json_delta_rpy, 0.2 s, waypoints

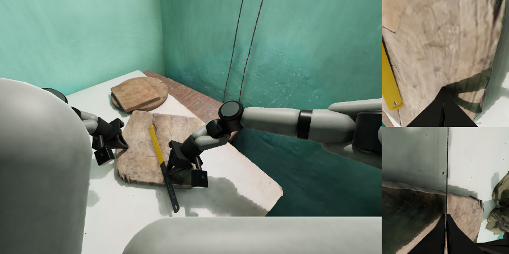R 356 125 50, -24 64 -73, -26 68 68, 1. L 459 278 42, 13 -44 -89, -24 85 -46, 0. Base. Camera 63 60 546, 69 0 -72, 0 -100 0

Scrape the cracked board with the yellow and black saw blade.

{"right": {"position": {"x": -0.8, "y": -6.0, "z": -3.0}, "rotation": {"roll": -0.9, "pitch": -0.1, "yaw": -8.1}, "grip": 0.00}, "left": {"position": {"x": -1.0, "y": 0.1, "z": -4.0}, "rotation": {"roll": 0.4, "pitch": 0.3, "yaw": 0.2}}}
